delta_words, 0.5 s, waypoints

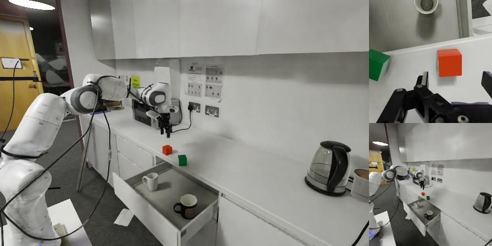R -122 440 1109, 1 100 3, -59 -2 81, 76. Camera 578, 0 30 95, 100 -1 0

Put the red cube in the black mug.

R right 6 down 10 away 12 tipnear 2 cw 2 tipleft 1 open 1
